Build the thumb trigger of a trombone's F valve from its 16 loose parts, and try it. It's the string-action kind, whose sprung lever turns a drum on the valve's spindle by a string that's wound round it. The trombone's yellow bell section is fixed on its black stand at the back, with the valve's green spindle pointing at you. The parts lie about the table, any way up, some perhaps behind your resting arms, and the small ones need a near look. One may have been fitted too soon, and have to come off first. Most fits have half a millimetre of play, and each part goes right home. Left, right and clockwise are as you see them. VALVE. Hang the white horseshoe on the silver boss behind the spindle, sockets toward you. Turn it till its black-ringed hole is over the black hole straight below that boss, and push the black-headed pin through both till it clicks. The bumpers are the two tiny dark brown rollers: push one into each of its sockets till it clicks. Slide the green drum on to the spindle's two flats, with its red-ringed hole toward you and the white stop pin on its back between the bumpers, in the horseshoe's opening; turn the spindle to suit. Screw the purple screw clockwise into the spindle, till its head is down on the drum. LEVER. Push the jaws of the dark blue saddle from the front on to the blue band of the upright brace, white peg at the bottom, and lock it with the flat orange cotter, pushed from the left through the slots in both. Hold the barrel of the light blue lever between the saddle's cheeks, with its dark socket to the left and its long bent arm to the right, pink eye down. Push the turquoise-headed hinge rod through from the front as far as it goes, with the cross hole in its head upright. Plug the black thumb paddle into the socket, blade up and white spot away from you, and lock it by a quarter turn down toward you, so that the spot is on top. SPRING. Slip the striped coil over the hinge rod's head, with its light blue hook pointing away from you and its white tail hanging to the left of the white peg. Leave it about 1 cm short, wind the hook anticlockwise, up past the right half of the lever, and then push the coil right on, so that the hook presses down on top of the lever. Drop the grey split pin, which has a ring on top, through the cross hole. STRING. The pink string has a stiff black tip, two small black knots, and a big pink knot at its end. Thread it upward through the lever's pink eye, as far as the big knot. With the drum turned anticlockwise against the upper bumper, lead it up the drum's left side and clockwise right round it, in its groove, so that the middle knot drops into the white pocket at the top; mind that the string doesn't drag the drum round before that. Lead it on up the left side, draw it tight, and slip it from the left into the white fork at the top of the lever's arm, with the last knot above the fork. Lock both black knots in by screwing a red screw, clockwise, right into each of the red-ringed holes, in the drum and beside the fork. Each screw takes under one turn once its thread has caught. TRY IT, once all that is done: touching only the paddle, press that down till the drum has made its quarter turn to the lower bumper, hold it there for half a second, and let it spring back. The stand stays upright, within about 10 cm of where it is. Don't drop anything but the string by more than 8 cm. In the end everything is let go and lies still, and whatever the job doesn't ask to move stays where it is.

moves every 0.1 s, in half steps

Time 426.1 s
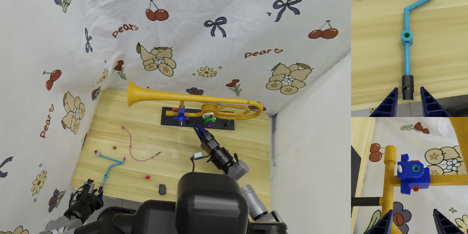C566 R525780367434501576499400500049e589756252 L411817295519575564596499472029e391700229

L503514510
L503512508
L502508504
L502508504
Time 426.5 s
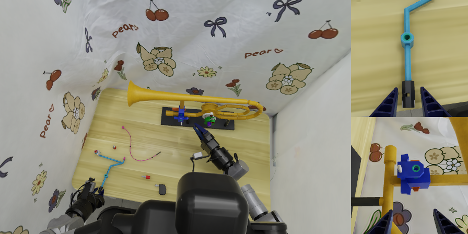C566 R525780367434501576499400500049e589756252 L411819297519575564596499472029e392703228

L502510504
L502508506
L502508504
L500506504
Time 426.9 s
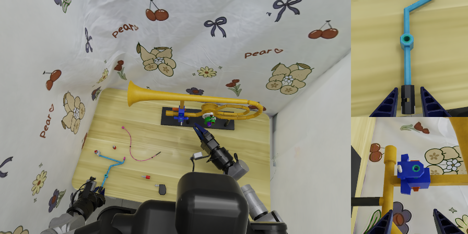C566 R525780367434501576499400500049e589756252 L412820298519575564596499472029e392705228

L500504502
hold
L500502498500500500471
L500502498500500500471
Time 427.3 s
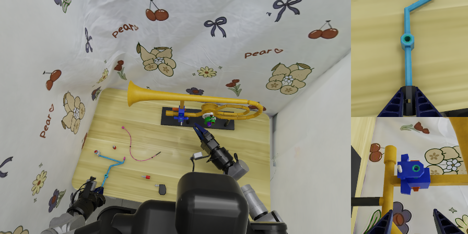C566 R525780367434501576499400500049e589756252 L412821298519575564596499472015e392705228

L500502498500500500485
L500500500500500500486
L500500500500500500485
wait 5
L502472502502502500490
L504444504
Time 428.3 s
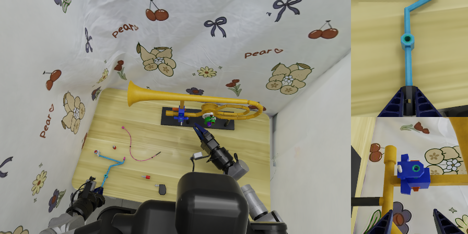C566 R525780367434501576499400500049e589756252 L412817298520575563596499472015e392703228

L517442521510508507490
L530454530519514513490
L537462540523516513490
L537468546525518516490
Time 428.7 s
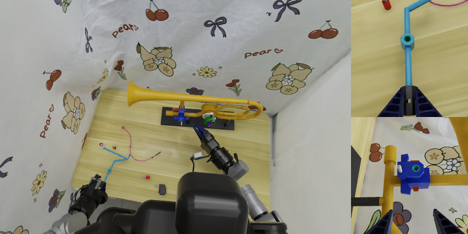C566 R525780367434501576499400500049e589756252 L418808304520568571591513461015e393701224

L541470550527520516490
L545472547525520516490
L543470547525520516490
L543470547525518514490
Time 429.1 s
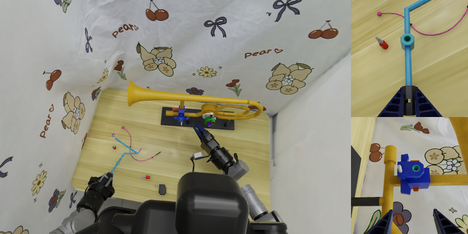C566 R525780367434501576499400500049e589756252 L426803314523557579581533452015e394707223

L541470548527518516490
L543470547527520516490
L541472546525520516490
L539472546525520516490
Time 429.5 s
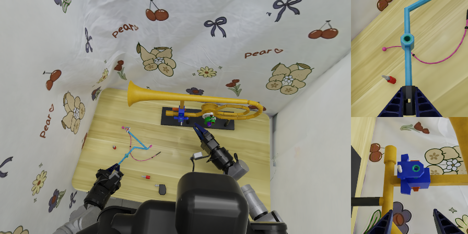C566 R525780367434501576499400500049e589756252 L435797323530545584568552448015e396714225

L539470546527520518490
L539472546527520518490
L541472546525520516490
L541470546525520516490
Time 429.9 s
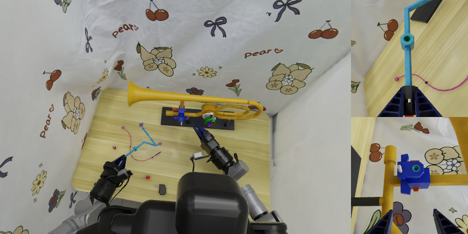C566 R525780367434501576499400500049e589756252 L444791332538533586551570450015e396719230

L541470546525520516490
L541472546525520518490
L539470546527520518490
L541470546527520516490
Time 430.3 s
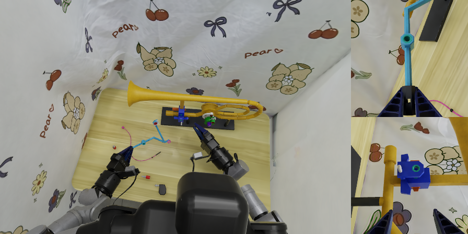C566 R525780367434501576499400500049e589756252 L453786341548523585533585458015e396724238

L541472546525520516490
L541470546525520516490
L539470546527520516490
L539470546527520516490
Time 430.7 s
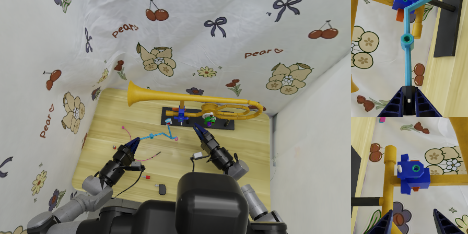C566 R525780367434501576499400500049e589756252 L462780350558514580516594472015e397727248

L541470546525520518490
L541470546525520518490
L537472542525520514490
L530476534521516513490
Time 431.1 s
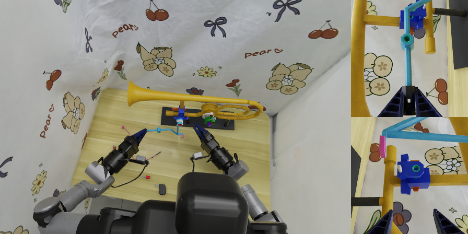C566 R525780367434501576499400500049e589756252 L470775359568509573501599487015e399728259

L524482529517512511490
L515488515508506505490
L513488513506506504490
L515488513508508505490
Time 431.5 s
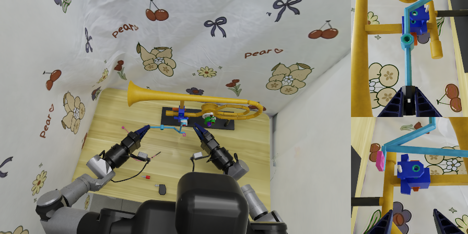C566 R525780367434501576499400500049e589756252 L473773363572508569495600494015e400728265

L511486515510506505490
L509490511506504504490
L511492509506504502490
L508492507506504502490
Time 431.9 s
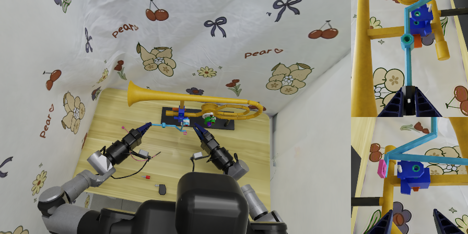C566 R525780367434501576499400500049e589756252 L475771365574507567492600499015e401727268

L508492505504504502490
L508492507504504502490
L506492508506504502490
L504494504
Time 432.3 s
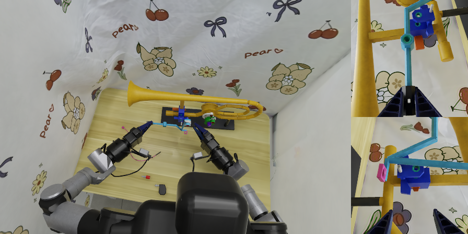C566 R525780367434501576499400500049e589756252 L476771366575506566490599502015e401727270

L504496502
L502496500e498492506
L502496500e498492506
L502496500
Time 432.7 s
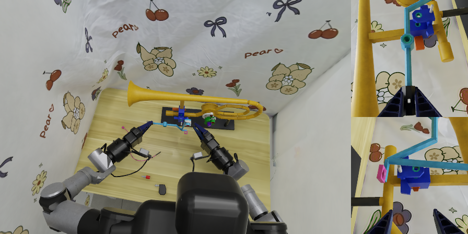C566 R525780367434501576499400500049e589756252 L477771366575506566490599503015e401727271

L502496500
L500496502
hold
hold
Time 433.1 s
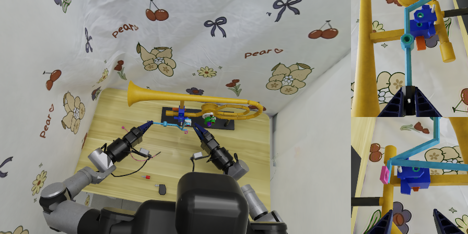C566 R525780367434501576499400500049e589756252 L477770366575505566490599503015e401727271

hold
hold
R499460480
R497420460
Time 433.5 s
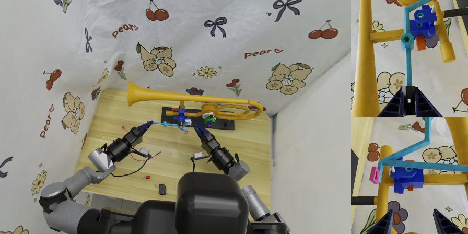C566 R525775365435501576499400501049e592756250 L477770366575505566490599503015e401727271

R494442468
R493482486
R500504498
R502504500
R502504500
R502504500
hold
R490498495502494500500e504498506
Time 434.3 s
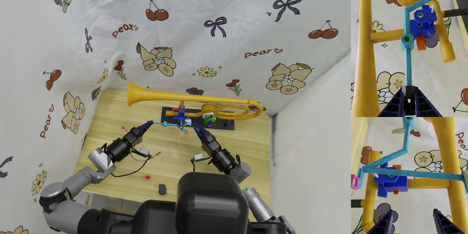C566 R524770362434500575499400500049e596754248 L477770366575505566490599503015e401727271

R461488478506482500500e507494516
R425480455510464497500e512490529
R399484426512448493500e517484541
R394498401511438489500e519478551
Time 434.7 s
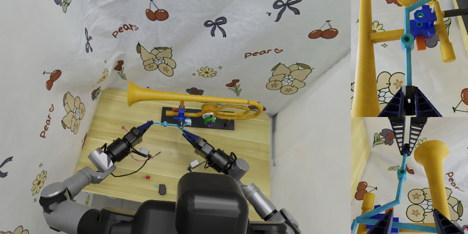C566 R507767349414498551498400493049e599752254 L477770366575505566490599503015e401727271

R402522376505430484500e519474555
R429548360498428476500e519470555
R463568358494430470500e519468553
R496580368490438467500e517468547
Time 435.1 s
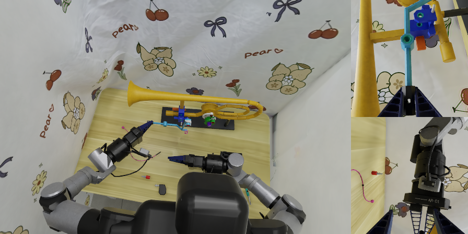C566 R494778319401516501484402491049e603746265 L477770366575505566490599503015e401727271

R521578390488450465500e514470539
R531564420490462471500e510476529
R523538456495478482500e505486520
R511516485497492492500e503494508
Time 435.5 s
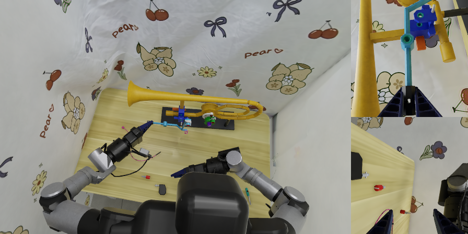C566 R499789305408532478469405492049e605741270 L477770366575505566490599503015e401727271

R504504498
hold
hold
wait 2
R505508492500496496500e502498502
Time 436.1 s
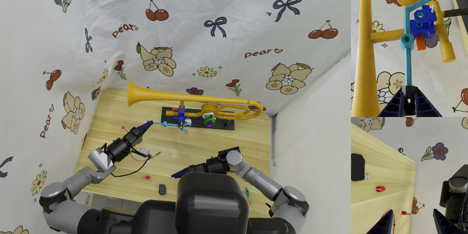C566 R500790304409533476468406492049e605741271 L477770366575505566490599503015e401727271

R526528468495486484500e505490510
R558558442488472469500e509478521
R600580428483464453500e512466533
R646590427480462437500e516456537
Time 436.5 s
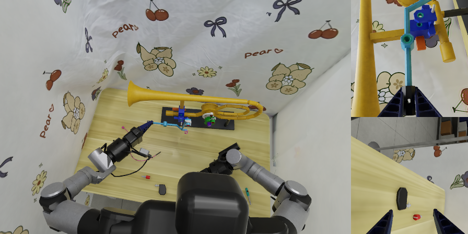C566 R516803291428552454445417492049e607736276 L477770366575505566490599503015e401727271

R690584438479464423500e516452537
R722566458478468413500e514448537
R737536479480476411500e512446535
R732506495485484415500e514448529
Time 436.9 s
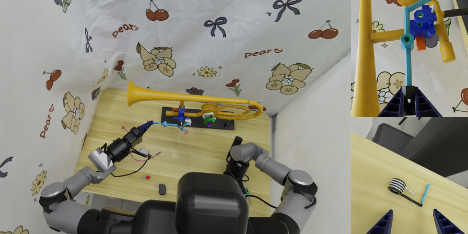C566 R564815283482573434407465486049e610725283 L477770366575505566490599503015e401727271

R705484505491492424500e511454521
R655472510494496440500e509464515
R591476508498498464500e503480510
R532490504499498488500e502492502
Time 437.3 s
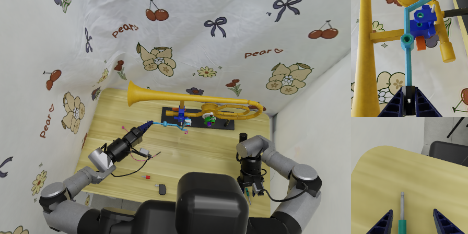C566 R591811285511571431401500484049e611719286 L477770366575505566490599503015e401727271

R506498498
hold
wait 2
R501508520
R502512536
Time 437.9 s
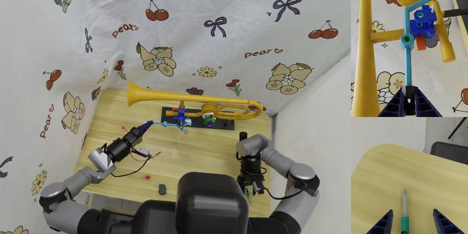C566 R592812287511571431401499483049e609720287 L477770366575505566490599503015e401727271

R504510538
R503506520
R503504516
R503506520e479492519
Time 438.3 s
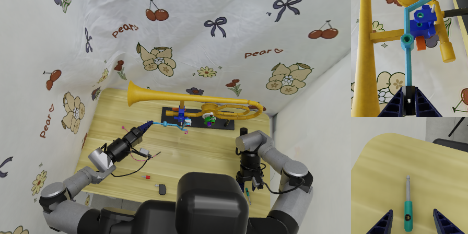C566 R592813292511571430401499484049e605721290 L477770366575505566490599503015e401727271

R501506520e479490521
R505504518
R503504512
R501502512
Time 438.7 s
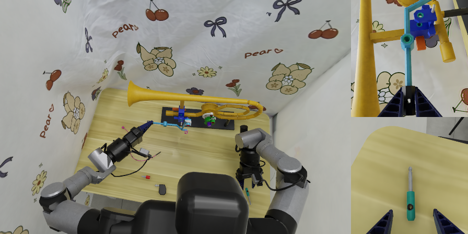C566 R592814295511571431401500483049e601721293 L477770366575505566490599503015e401727271

R501502512
R501504512
R501502508
R500500504
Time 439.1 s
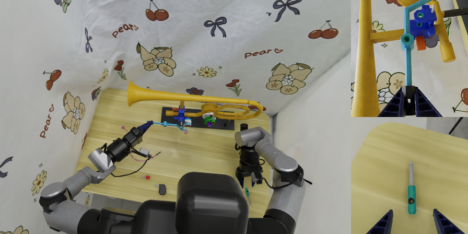C566 R592814297511571431401500484049e599721294 L477770366575505566490599503015e401727271

Re498492506
Re498492506
R504500502
hold
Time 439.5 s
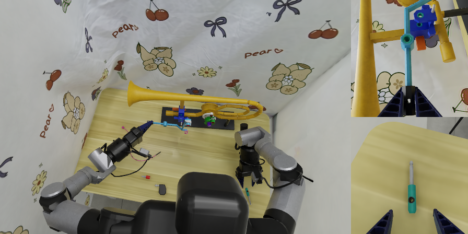C566 R592814297512571431401500483049e598720295 L477770366575505566490599503015e401727271

hold
hold
hold
hold
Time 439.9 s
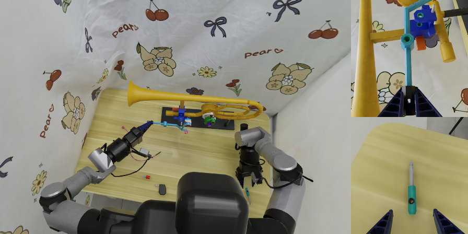C566 R593814297511571431401500484049e598721294 L477770366575505566490599503015e401727271

hold
R501512492500502500479
R503520484500502500479
R503516484500500498489
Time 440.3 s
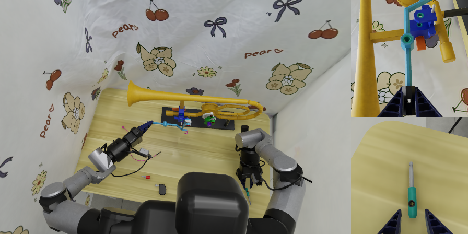C566 R593817296511571431401500484029e599721294 L477770366575505566490599503015e401727271

R503514488
R501514488
R501514486
R499508490
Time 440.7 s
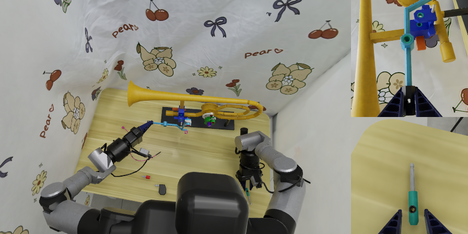C566 R593819294511571431401501484029e599722293 L477770366575505566490599503015e401727271

R501506490
R501508490
R501510490
R501510490
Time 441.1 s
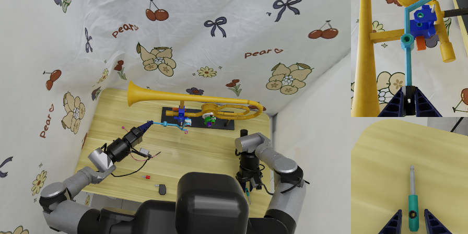C566 R594821292511572431401501484029e600723292 L477770366575505566490599503015e401727271

R501508492
R500504494
R498502496
R500502498500500500472
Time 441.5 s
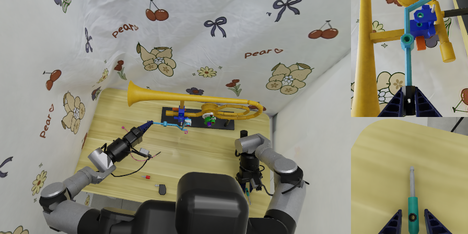C566 R594821292511571431401501484021e600723292 L477770366575505566490599503015e401727271

R500502498500500500472
R500502498498500500487
R500500498498500500489
R500500498500500500489e500492504
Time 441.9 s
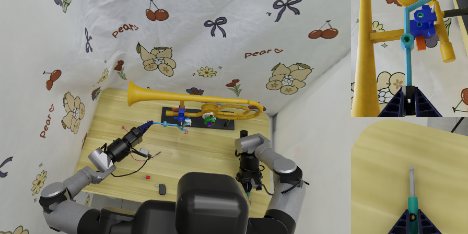C566 R594821291511571431401500484012e600724292 L477770366575505566490599503015e401727271

R500502498500500500489
hold
hold
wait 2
R500488500 L525500514
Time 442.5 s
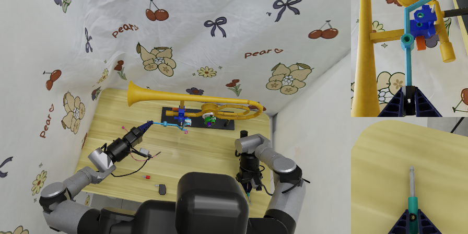C566 R594821291511571431401501484012e600722292 L477770367575506566490599503015e402727271

R500474500 L552500529
R498464502 L564498534502502500490
R496476502 L540500524
R496474506 L540500524
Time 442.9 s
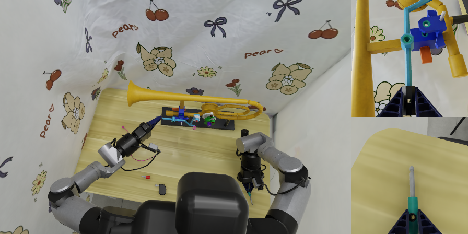C566 R594816291512571431401501484012e603719292 L488770373576505565490599504015e407731276

R499468508 L550504527
R497468510 L554498527
R496474506 L540502524502502500490
R498484504 L523502513
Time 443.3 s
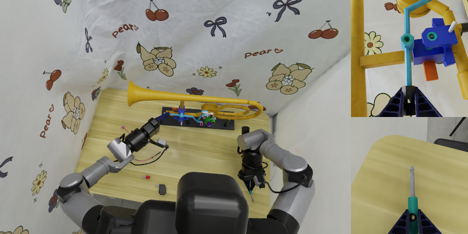C566 R594811293512571431401501484012e605715293 L497770378576504565490599505015e413735281

R499482508 L506502504
R497476510
R497476512e499474512
R499480510e499476510
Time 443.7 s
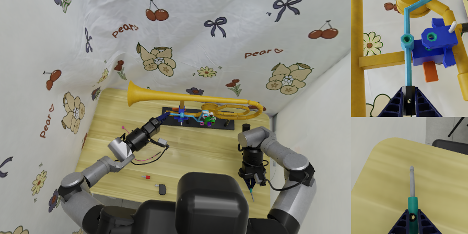C566 R594807294511571431401500484012e605712294 L497770378576504565490599505015e414735282

R505484510
R500486504
R498488504
R498488506
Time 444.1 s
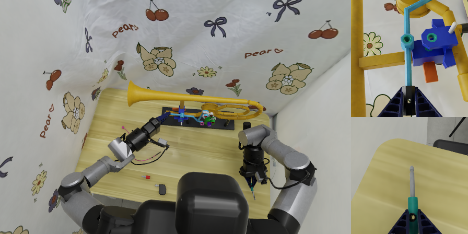C566 R594804295512571431401501484012e605710294 L497770378576504565490599505015e414735282

R498488506
R498488506
R498492504e496484506
R498496502e496486506
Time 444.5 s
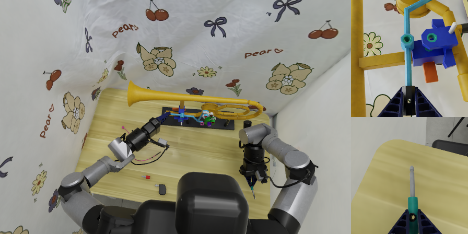C566 R594803296511571431401501484012e605709295 L497770378576504565490599505015e414735282

hold
hold
hold
hold
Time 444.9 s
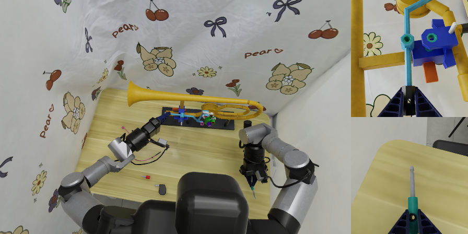C566 R594803296512571431401501484012e605708295 L497770378576504565490599505015e414735282

hold
hold
R500502500500496502490e502500500
R502506502502488504490e500500500
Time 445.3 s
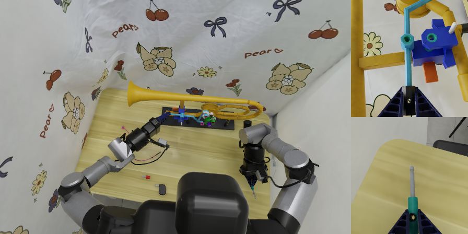C566 R594803297513571431402500482012e605708296 L497770378576504565490599505015e414735282

R502510506504476506490e500502500
R505514512505464510490e498504500
R501520518507454514490e496506500
R500524526509444513490e496506500
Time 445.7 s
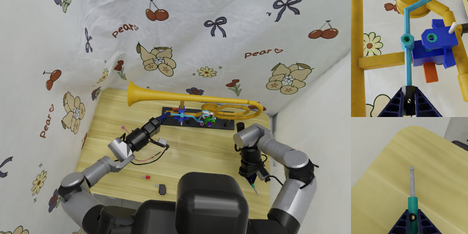C566 R596807300527576441412495454012e604709296 L497770378576504565490599505015e414735282

R492524535509436515490e494508502
R483524545509430519490e494508502
R473524556511422519490e494510500
R460520567513416519490e492510501
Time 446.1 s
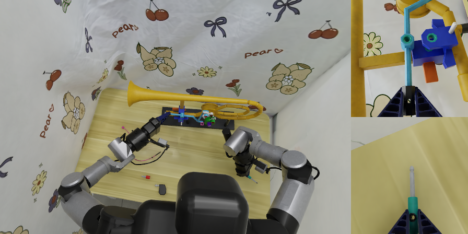C566 R593812312543585468451492413012e603711296 L497770378576504565490599505015e414735282

R441516574513412519490e492510501
R425508581517412517490e492510501
R409498582519410517490e494510500
R395486581521408515490e494510500
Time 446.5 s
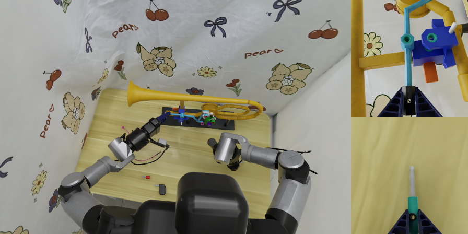C566 R577812331540591510518503402012e601713297 L497770378576504565490599505015e414735282

R381472576525412512490e494510500
R370460568527416510490e492510501
R368448560529418508490e492510501
R369438550530424506490e494510500
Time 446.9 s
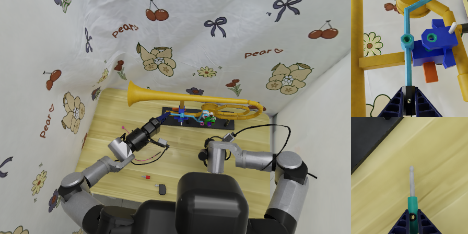C566 R550802346516586548572523434012e599715297 L497770378576504565490599505015e414735282

R374430538532432506490e494510500
R381428528532442504490e494508500
R397428517530450502490e492508501
R410432510526458502490e496506500
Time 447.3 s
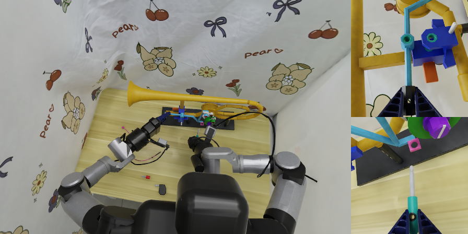C566 R527787353490572569591535476012e598716297 L497770378576504565490599505015e414735282

R430442504522468503490e498506498
R448456499516476501490e498504498
R470474498510486501490e500502500
R488488499504496502490e500500500
